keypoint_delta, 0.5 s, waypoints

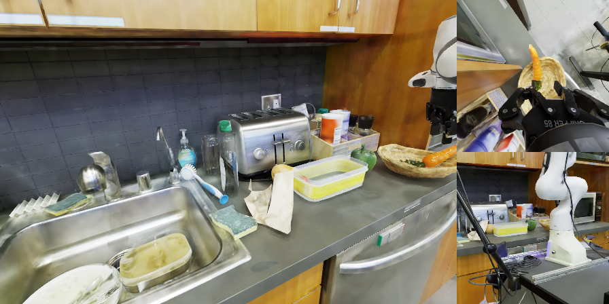R 654 228 646, 24 96 16, -20 21 -96, 53. Camera 366, -2 35 94, 100 6 0

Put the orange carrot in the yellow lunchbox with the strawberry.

R531584517494497506506499513
